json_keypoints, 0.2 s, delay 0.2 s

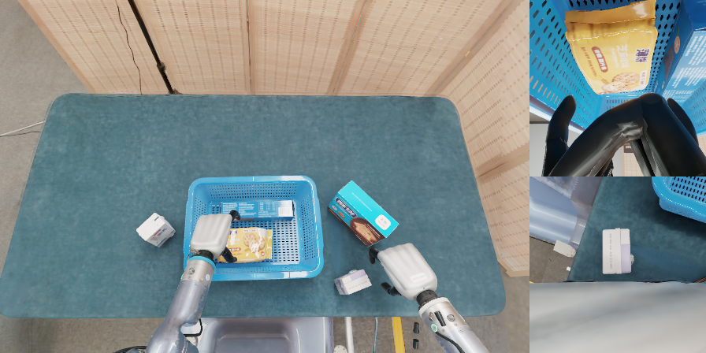R 285 -297 139, -13 32 -94, 93 36 -1, 46, tips -20 92 120, -34 130 136, -34 78 85, -46 79 69, -62 78 62. L 360 50 101, -3 -64 -77, 100 -3 -1, 93, tips 27 76 133, 37 155 133, 37 79 83, 48 81 66, 63 82 57. Camera 230 -16 856, 38 -1 -93, 3 -100 2
{"right": {"points": [301.0, -335.0, 251.9, 254.7, -308.4, 139.5, 315.8, -284.7, 139.1], "thumb": [-20.2, 91.9, 119.7], "index": [-34.1, 130.1, 135.9], "middle": [-34.4, 78.1, 85.4], "ring": [-46.5, 78.9, 69.4], "little": [-61.9, 78.3, 61.9]}, "left": {"points": [363.1, 125.8, 193.7, 416.5, 47.9, 100.6, 303.5, 51.2, 101.7], "thumb": [26.7, 76.0, 132.9], "index": [37.4, 154.8, 132.9], "middle": [37.3, 78.9, 83.1], "ring": [47.6, 81.1, 65.6], "little": [63.1, 81.7, 57.0]}}

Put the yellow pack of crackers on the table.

{"right": {"points": [309.3, -350.9, 258.8, 259.1, -325.7, 146.6, 327.4, -299.0, 146.0], "thumb": [-19.9, 92.2, 119.1], "index": [-34.1, 129.3, 135.8]}, "left": {"points": [358.1, 113.7, 184.9, 419.1, 39.0, 92.0, 300.1, 36.1, 92.5], "thumb": [26.6, 76.6, 132.6], "index": [37.5, 154.1, 133.0]}}
